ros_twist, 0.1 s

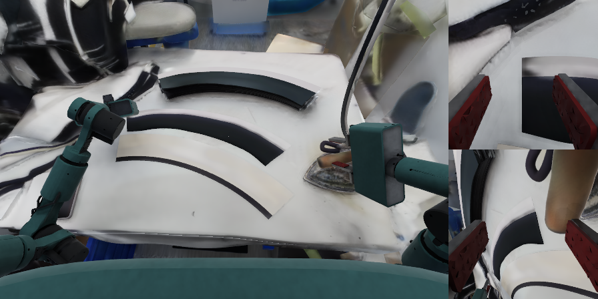R 437 -268 155, 66 24 -71, -68 -22 -70, 55. L 653 367 63, 63 18 -75, 28 -96 0, 40. Base. Head 0 58. Camera 162 0 607, 53 2 -85, 0 -100 -2

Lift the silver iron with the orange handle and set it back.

right_twist: {linear: {x: -0.025, y: -0.063, z: -0.011}, angular: {x: -0.08, y: 0.03, z: 0.01}}
right_gripper: {position: 0.056}
left_twist: {linear: {x: 0.000, y: 0.000, z: 0.000}, angular: {x: 0.00, y: 0.00, z: 0.00}}
left_gripper: {position: 0.040}
cmd_vel: {linear: {x: 0.000, y: 0.000}, angular: {z: 0.00}}
head: {pan: 0.00, tilt: 0.00}
